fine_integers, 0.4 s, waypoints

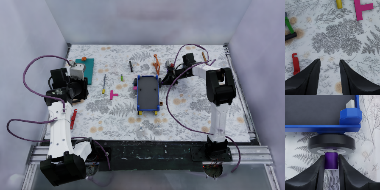R 417 -86 46, 0 92 -40, 100 0 -1, 17. L 256 326 202, 69 -12 -71, -17 -99 0, 25. Camera -194 36 937, 50 1 -86, 0 -100 -1
41749,-8643,4603,-15109,-14936,-9809,1683,25571,32591,20166,28339,-2430,11644,2475

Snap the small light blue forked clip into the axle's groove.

41902,-8767,3913,-15250,-14865,-9719,0,25577,32593,20182,28345,-2426,11664,2489
